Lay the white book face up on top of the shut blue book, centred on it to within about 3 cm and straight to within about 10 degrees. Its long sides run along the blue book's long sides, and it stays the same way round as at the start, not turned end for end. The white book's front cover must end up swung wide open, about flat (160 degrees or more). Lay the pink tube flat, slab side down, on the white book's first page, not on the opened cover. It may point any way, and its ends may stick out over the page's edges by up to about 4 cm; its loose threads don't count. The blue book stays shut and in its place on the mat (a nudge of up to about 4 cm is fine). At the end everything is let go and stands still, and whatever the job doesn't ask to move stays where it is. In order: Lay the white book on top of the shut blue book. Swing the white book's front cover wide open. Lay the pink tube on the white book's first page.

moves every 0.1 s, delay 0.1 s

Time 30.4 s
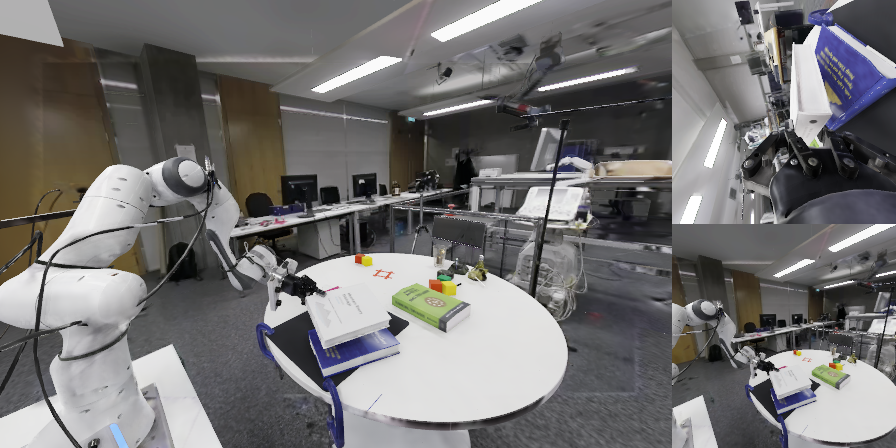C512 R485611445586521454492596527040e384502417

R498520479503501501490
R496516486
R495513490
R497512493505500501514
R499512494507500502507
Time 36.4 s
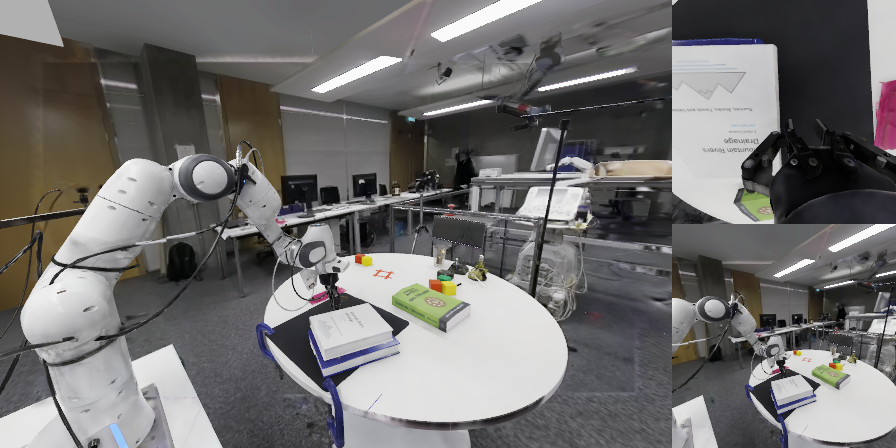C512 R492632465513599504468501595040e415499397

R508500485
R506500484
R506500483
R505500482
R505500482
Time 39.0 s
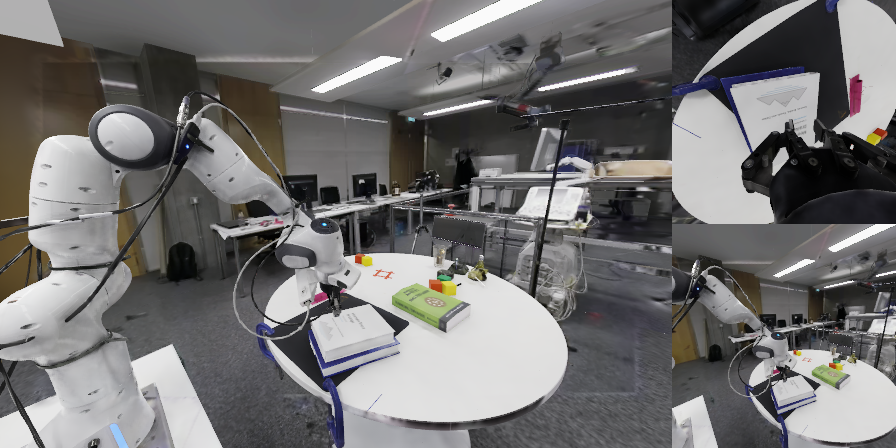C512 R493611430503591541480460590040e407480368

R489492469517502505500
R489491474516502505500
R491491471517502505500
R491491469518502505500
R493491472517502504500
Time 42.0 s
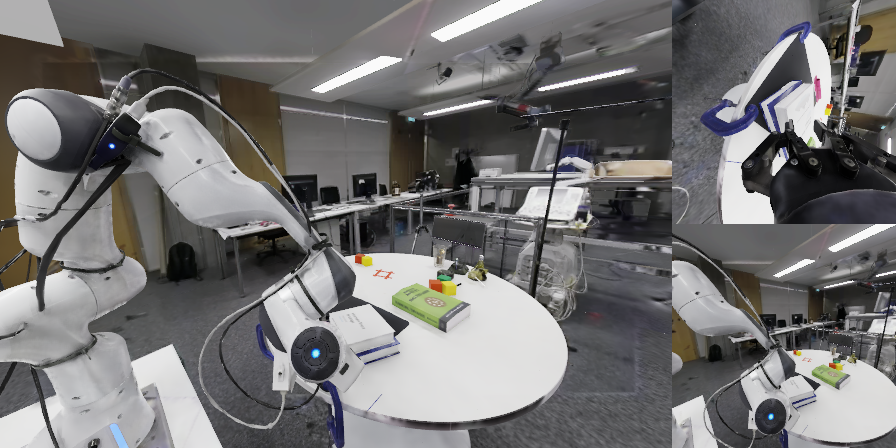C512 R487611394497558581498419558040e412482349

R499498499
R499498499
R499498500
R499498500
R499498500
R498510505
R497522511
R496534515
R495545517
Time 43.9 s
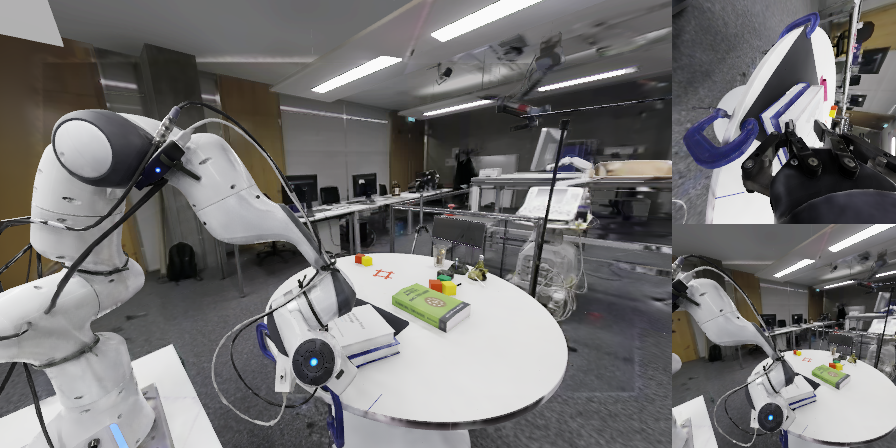C512 R485623404497558581500419558040e420487352

R503508507
R503507507
R503506506
R502504507
R502502508
R502499509
R502497510
R502494511
R502491512
R502487512
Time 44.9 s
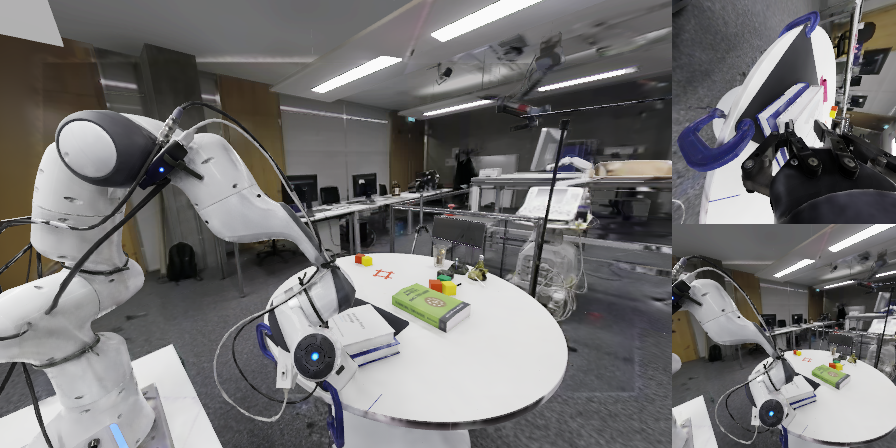C512 R485623406497559581500419559040e420487353

R501483512
R499479512
R498484509
R496490506
R494496503
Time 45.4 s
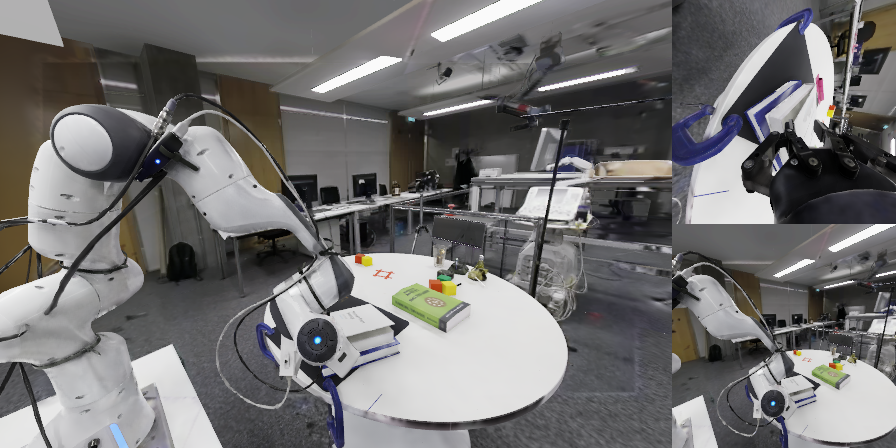C512 R487618409497559581499419559040e417485354

R494499501
R494501501
R494501501
R495500501
R497500500
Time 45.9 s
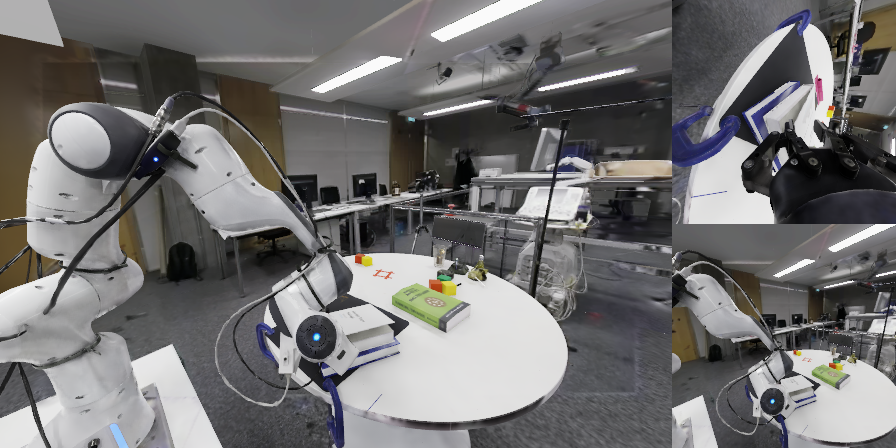C512 R486617410497559581499419559040e416484354

hold
hold
R501500498
R501500498
R501501498
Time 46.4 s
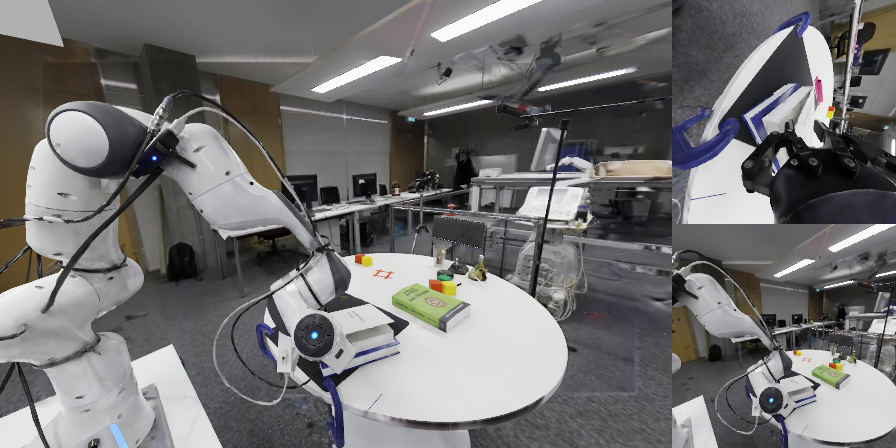C512 R485617410497559581499419559040e415484354

hold
hold
hold
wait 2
R500489506496500499500
R500477510491500499500
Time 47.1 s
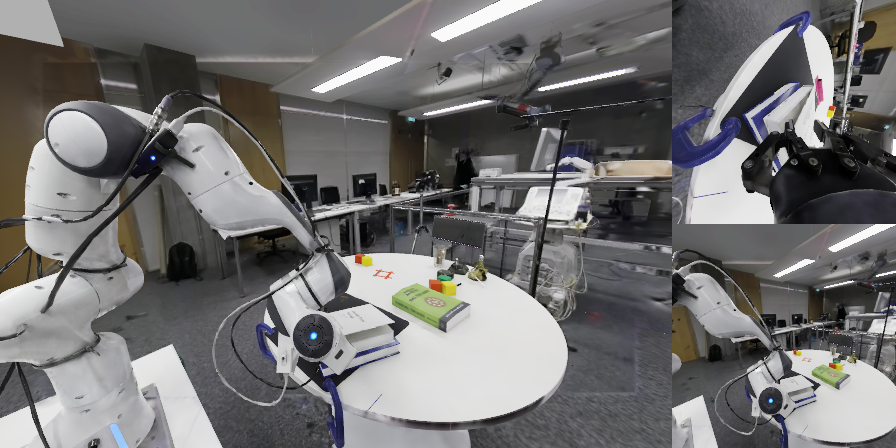C512 R485617410498560580499420560040e414483354

R498462520484498499500
R495451527478496499500
R491446534474494499500
R489446538472494499500
R487452540472494498500
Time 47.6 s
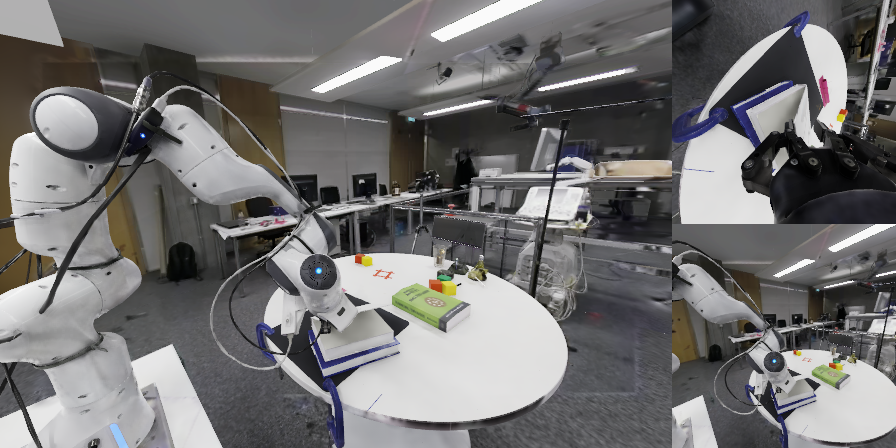C512 R486605418496575566496434575040e403477359

R487459540473495498500
R489468540474495498500
R492475539476496498500
R496484531481497498500
R496489532481497498500
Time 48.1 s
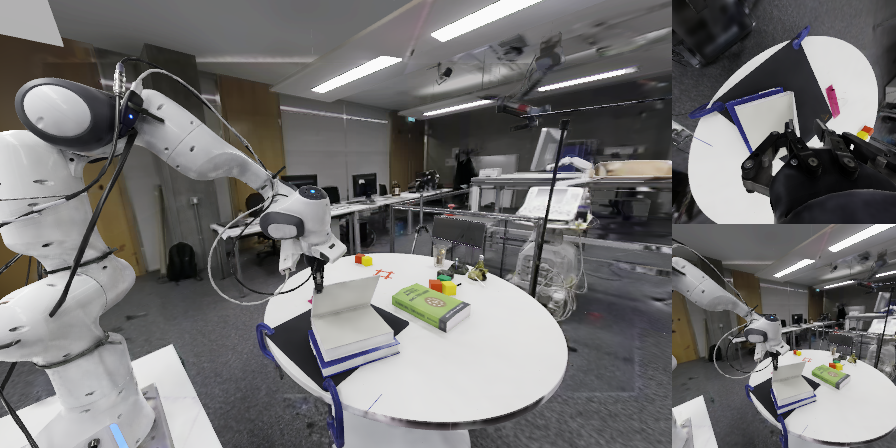C512 R480590433496593538488462592040e389473364

R495492533479496498500
R497495525483496500500
R494498530482496500500
R494502531479496500500
R492508536476495499500
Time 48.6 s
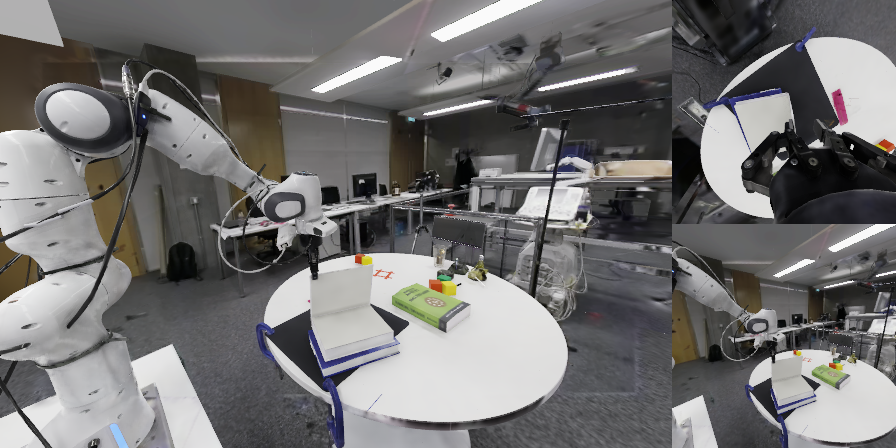C512 R476585444500599516483484597040e389474367

R491511544475494499500
R495512536480496499500
R498518536482496499500
R501522534482497499500
R500525537481496498500
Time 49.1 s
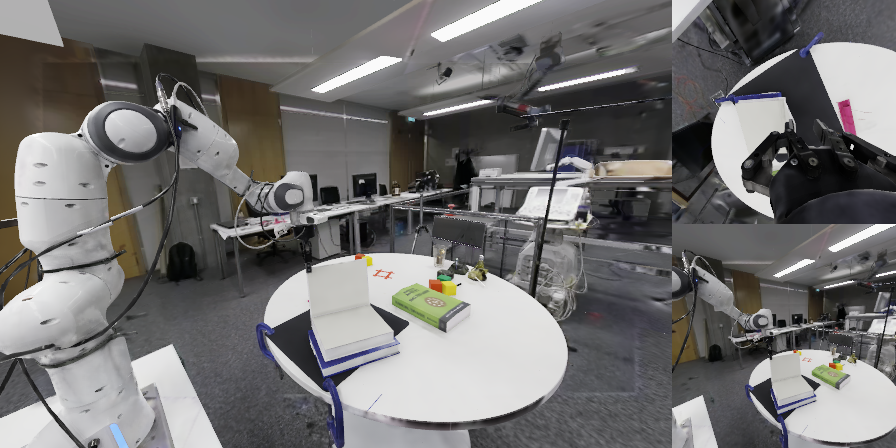C512 R469587457504600493476508597040e396478375

R499530540480496498500
R499535541481496497500
R501538540481497497500
R505532529485498497500
R508535525484498497500
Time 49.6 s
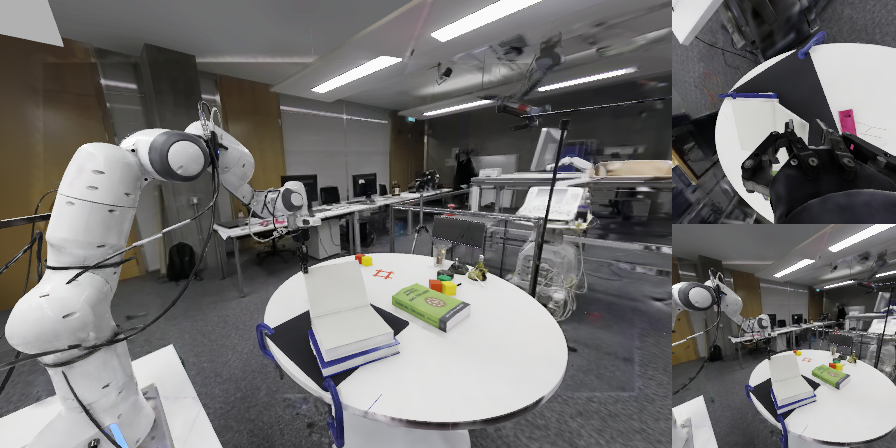C512 R463595471509596474471527592040e405487389

R509537522483498496500
R508541524481498495500
R508535519484499495500
R507540518484500495500
R508543515483500494500
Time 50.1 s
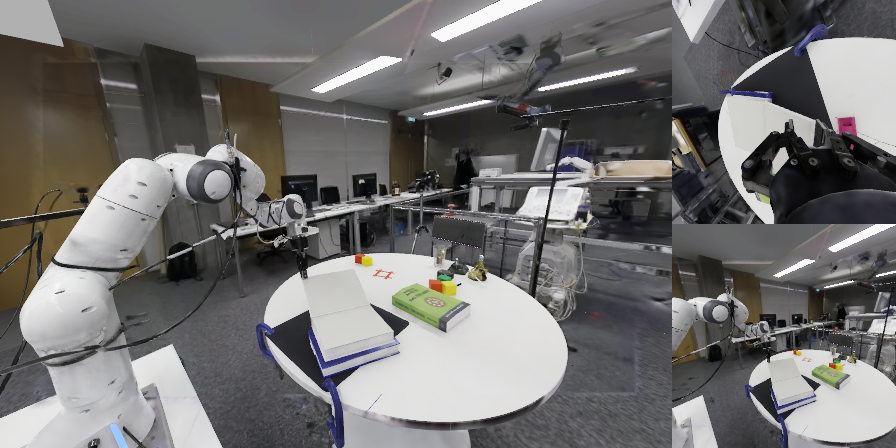C512 R461606480513591461469542586040e409500403

R510539512484500494500
R510544510484500494500
R510546508485501494500
R510547508485501494500
R510546508485500493500
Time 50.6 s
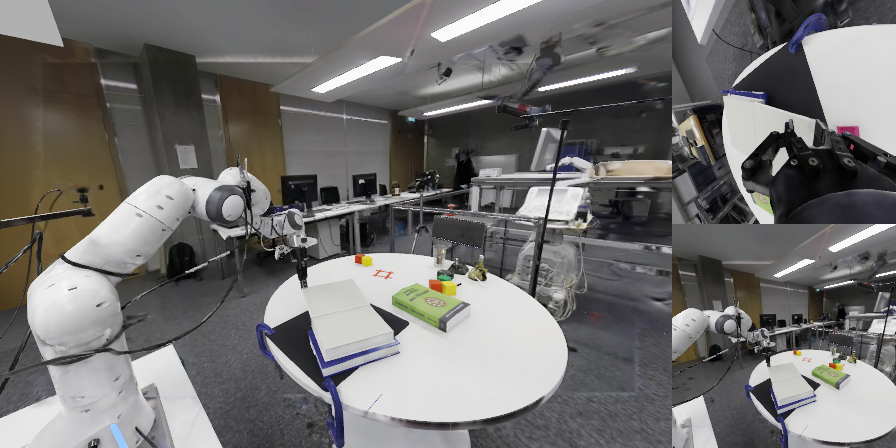C512 R460620484517584449471554579040e410515415

R506532516488497494500
R503519524491495494500
R502490525498492496500
R504466521504490498500
R513458518510488501500
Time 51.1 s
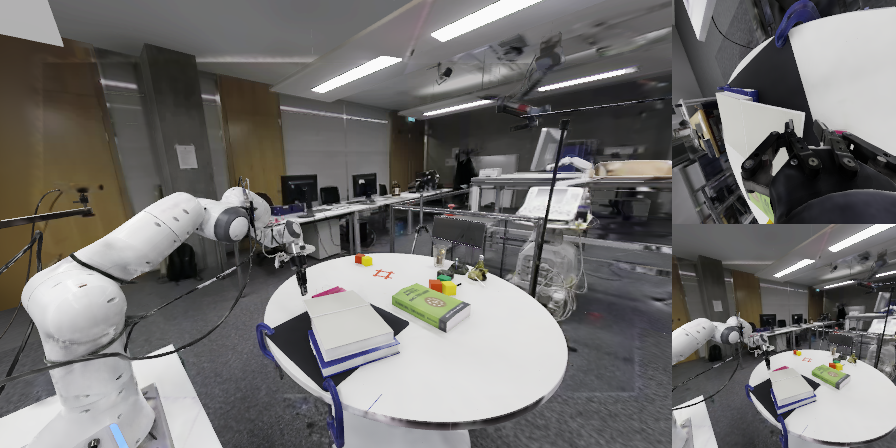C512 R458627492522581445471559575040e408528422

R521459516515486503500
R527475514517486506500
R530492512518486507500
R530506513518486508500
R528514516518486509500
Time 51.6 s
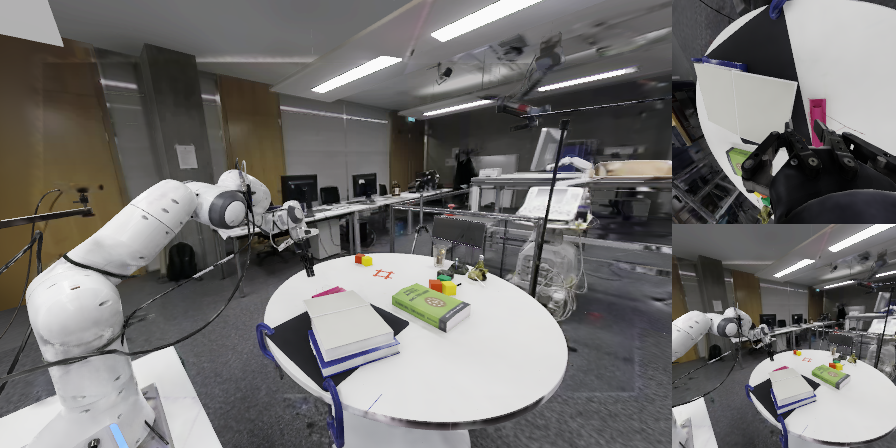C512 R467613504525592470457538582040e410517416

R517515508511490507500
R515514509510490507500
R512512511510490506500
R512512513510490506500
R510513506506493504500
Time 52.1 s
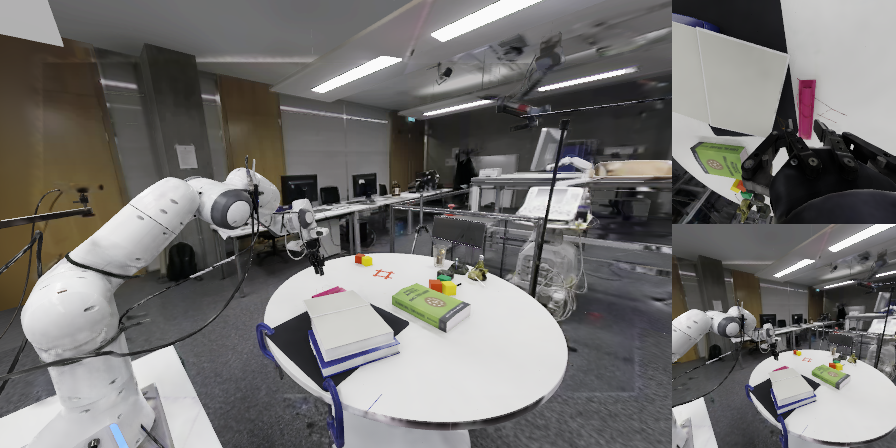C512 R475614511519598493445517582040e417515410

R510514504505493504500
R508516505504494504500
R507517506504494504500
R508518505504494504500
R508518505503495503500
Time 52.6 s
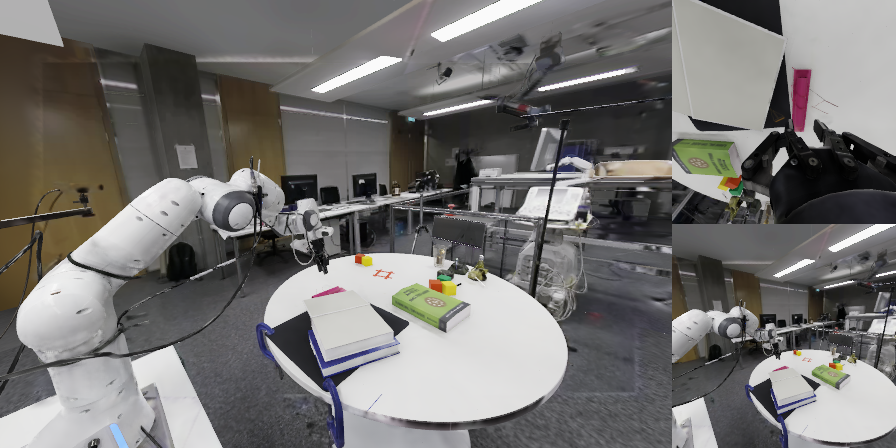C512 R478614515516599503440507580040e420515408

R508517504503495503500
R508517505503495503500
R507516504502495503500
R506516502501496503500
R505516501499497502500
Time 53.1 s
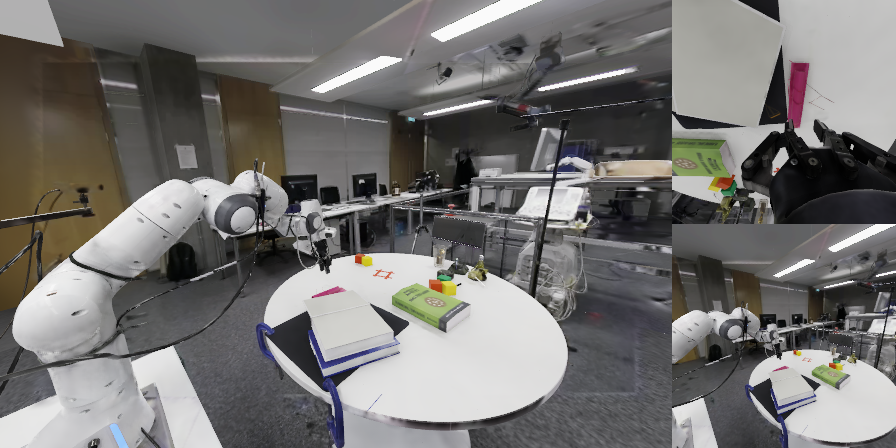C512 R480614517514599510437501578040e422516407

R504516500499497502500
R503516500498498501500
R503516500498498501500
R503516499498498501500
R503514499
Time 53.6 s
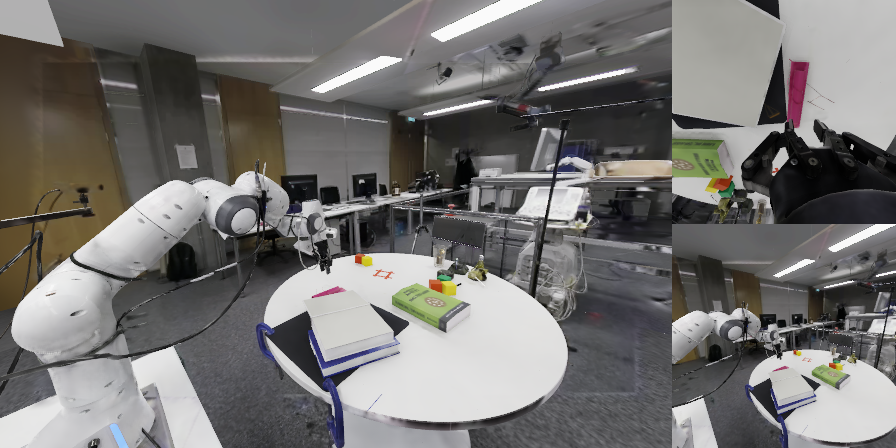C512 R481615518513599511437500577040e423517407

R503510499
R502505499
hold
R500497499
R499496499
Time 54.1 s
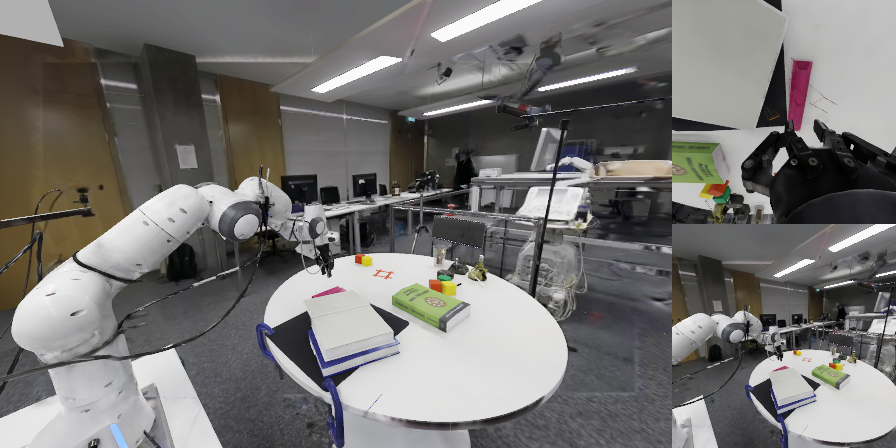C512 R482619518511599510435499576040e424520407

R499497498
R499499498
R500499497
R500499497
R500499497
